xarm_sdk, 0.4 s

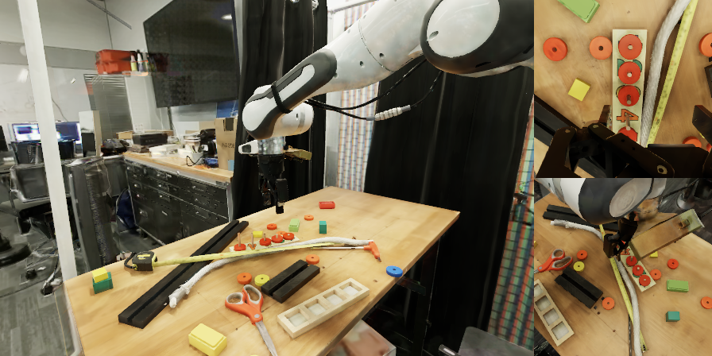R 672 -43 126, -2 -1 -100, -94 34 1, 82. Camera 130 478 406, 71 -66 -24, -69 -73 -4
arm.set_servo_cartesian([672.2, -42.8, 125.9, 179.3, -0.9, -109.6])
arm.set_gripper_position(850)

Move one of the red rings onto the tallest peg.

arm.set_servo_cartesian([679.6, -44.0, 128.7, 179.6, -0.1, -109.0])
